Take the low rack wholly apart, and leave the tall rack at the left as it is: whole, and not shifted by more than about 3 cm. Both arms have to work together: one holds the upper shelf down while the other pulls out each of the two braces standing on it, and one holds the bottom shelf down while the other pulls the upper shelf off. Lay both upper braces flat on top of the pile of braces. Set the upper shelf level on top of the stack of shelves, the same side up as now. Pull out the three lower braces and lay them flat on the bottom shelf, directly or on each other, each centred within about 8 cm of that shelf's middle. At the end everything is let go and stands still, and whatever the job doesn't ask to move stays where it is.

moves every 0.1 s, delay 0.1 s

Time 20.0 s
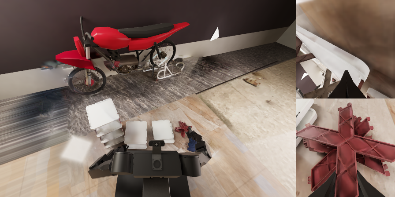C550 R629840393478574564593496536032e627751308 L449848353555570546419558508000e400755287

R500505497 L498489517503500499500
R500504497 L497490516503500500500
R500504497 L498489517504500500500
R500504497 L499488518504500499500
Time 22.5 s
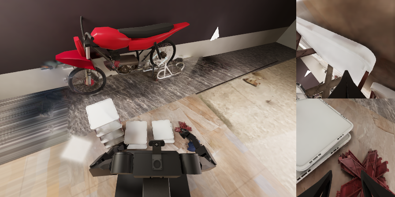C550 R600824391461561569565465567050e631751295 L448846358556567549420559511000e400755290

R431476493517469490500 L502510489
R432477493517469490500 L503510488
R431474495517469491500 L504511487
R430475494516470491500 L504511487
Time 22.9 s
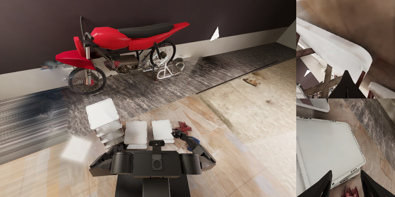C550 R573816388441554560524440577050e630751299 L447847358555567549420559511000e400755290

R427479491517469492500 L504511487
R422481488518467494500 L504511487
R424484486519466495500 L504511486
R427487485521465496500 L504511486
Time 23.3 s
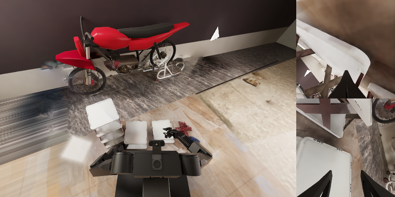C550 R545809384424549542482421559050e626751310 L447848357555567550420559511000e400756290

R433494483522465498500 L503511486
R438500481522465499500 L504511486
R454508485517472498500 L504512485
R467510489513478498500 L504512485
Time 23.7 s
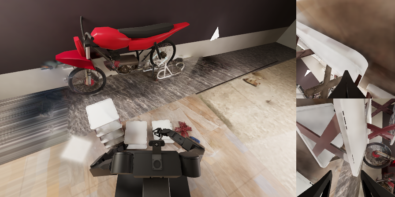C550 R517804375410541514461409513050e615753322 L447849357555567550420559511000e401756290

R487508498507490498500 L504511485
R499507503 L504510486
R506506503 L505509487
R507506503 L505509487
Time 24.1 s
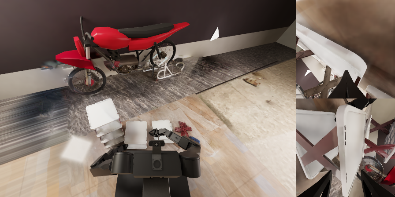C550 R509805373408540504460408499050e609754327 L447849356555567550420559511000e401756290

R507506503 L505509487
R506506503 L503507489
R505504502 L501505491
R504502501 L500504494
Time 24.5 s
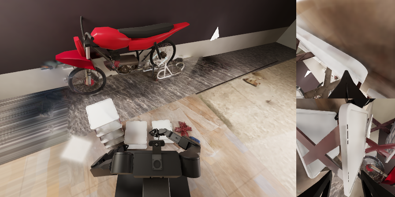C550 R510806373409540505459409499050e609754327 L448850355556567549420559511000e402757289

R503501501 L500503494
R503501501 L500503494
R502500501 L500503495
L500503495
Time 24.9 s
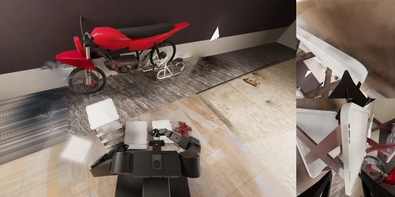C550 R511806373409541505459409500050e610754327 L448850355556567549420559511000e402757289

L500503495
L500503496
L500503496
R491503500500500505500 L500503496
R482506500500500509500 L500503496
R475512499498501511496 L500503496
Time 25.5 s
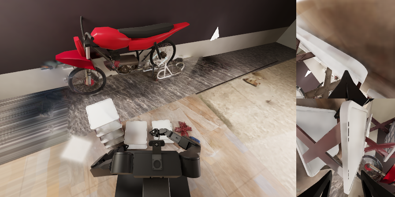C550 R511806375408538505462408497050e609755327 L448850355556567549420559511000e402757289

R469512495498501512496 L500503496
R472512497498502511494 L500503496
R475512500498502511500 L500503496
R484509500498502507460 L500503496
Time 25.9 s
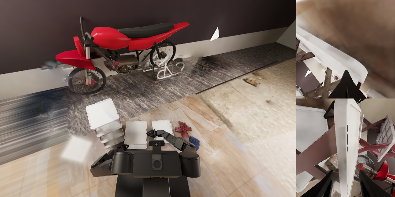C550 R501809374403523505477403497044e599761327 L448850355556567549420559511000e402757289

R492507499497502502460 L500503496
R498501498498501501473 L500503496
R498499499499501501482 L500503496
R498499499499501501482 L500503496
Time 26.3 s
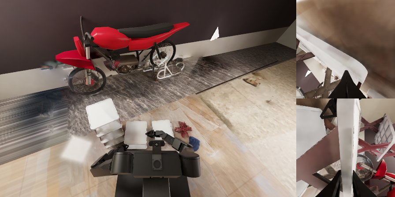C550 R498811374402520506480402498019e595763327 L448850354556567549420559511000e402757289

R498499499499501501482 L500503496
R498494500499501505490 L500503496
R497488501499500509490 L500503496
R497484503501500511490 L500503496
R494480506501501511490 L499503497
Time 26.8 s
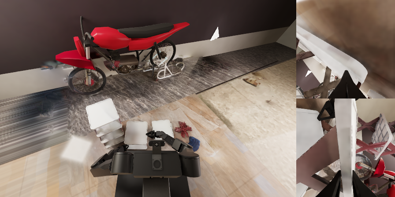C550 R499811373401514505486401501019e595764325 L448850354557566549420559511000e402757289

R493475507501501509490 L498503497
R495473508502501507490 L498503497
R495470506503501507490 L498503497
R495470503503500507490 L498503497
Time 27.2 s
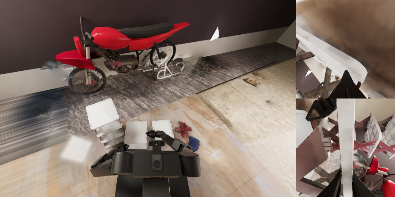C550 R498805374400506506494400502017e594765325 L448850354557566549420559511000e402757289

R495475502503499506490 L498503497
R495484501502499503490 L498503497
R498492501 L498503497
R498491501 L498503497
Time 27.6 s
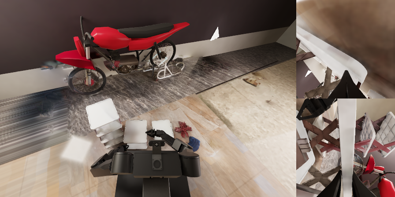C550 R498801374400502506498400502017e595764324 L448850354556566549420559511000e402757289

R498491501502500502490 L498503497
R498492501502500502490 L498503497
R498493501 L498503497
R499496501 L498503497
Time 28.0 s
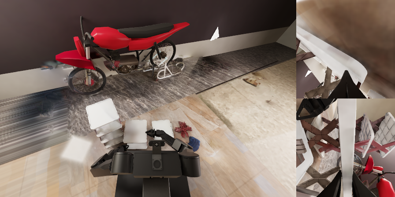C550 R497800374400501506499400501017e595764324 L448850354556566549420559511000e402757289

R500497502 L498503497
R500498502 L498503497
R500498502 L498503497
L498503497
